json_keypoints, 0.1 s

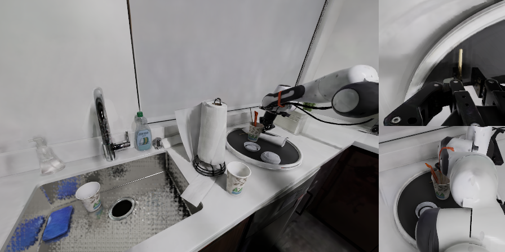R 766 -316 43, 19 -5 -98, -97 13 -19, 21. Camera 143 555 473, 83 -36 -42, -38 -92 5
{"arm": {"points": [743.4, -309.6, 161.0, 786.1, -318.6, 47.3, 745.8, -313.2, 39.3]}}

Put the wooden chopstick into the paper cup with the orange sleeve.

{"arm": {"points": [747.4, -311.4, 153.4, 793.0, -321.6, 40.9, 752.6, -316.3, 31.8]}}
